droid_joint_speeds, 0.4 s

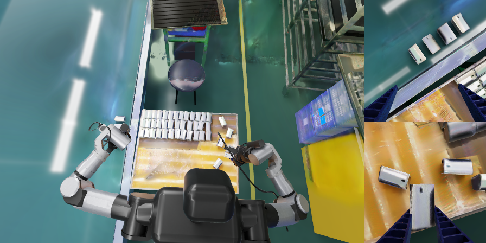R joints -12 -56 9 -120 -69 84 -129, 303 -237 83, 12 38 -92, 95 -30 0, 35. L joints -21 84 -13 -116 64 91 -2, 350 438 180, 20 31 -93, 83 -55 0, 103. Camera 68 48 1319, 34 2 -94, 4 -100 -1

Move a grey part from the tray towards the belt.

[-0.06, 0.06, 0.10, -0.09, 0.11, 0.03, 0.20, 0.77, 0.00, 0.00, 0.00, 0.00, 0.00, 0.00, 0.00, 0.00]
